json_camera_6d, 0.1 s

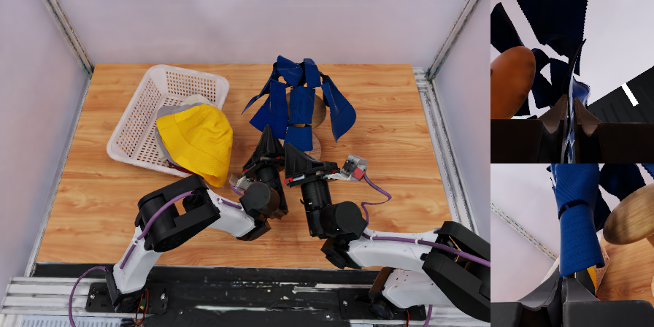R 103 -35 822, -16 -96 21, 66 5 75, 2. L 53 -75 889, -20 -90 39, -79 -9 -60, 6. Camera 962, -2 -50 -87
{"right": {"position": [0.103, -0.035, 0.822], "rotation": [0.729, -0.260, -0.633, 0.665, 0.051, 0.745], "gripper": 0.002}, "left": {"position": [0.053, -0.075, 0.889], "rotation": [-0.578, 0.428, 0.695, -0.792, -0.090, -0.604], "gripper": 0.006}}

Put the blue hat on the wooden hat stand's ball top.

{"right": {"position": [0.125, -0.038, 0.833], "rotation": [0.732, -0.212, -0.648, 0.677, 0.123, 0.725], "gripper": 0.000}, "left": {"position": [0.059, -0.073, 0.887], "rotation": [-0.620, 0.398, 0.676, -0.767, -0.125, -0.629], "gripper": 0.000}}
